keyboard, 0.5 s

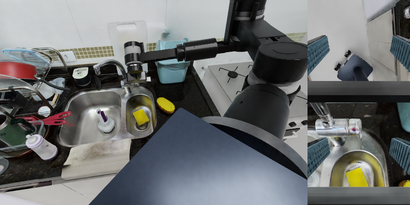R -103 572 682, -9 73 67, 99 0 13, 83. L -553 287 -242, -23 95 20, 2 -20 98, 84. Base. Head -50 48. Camera 712, -1 74 67, 100 1 0

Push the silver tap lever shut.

esc
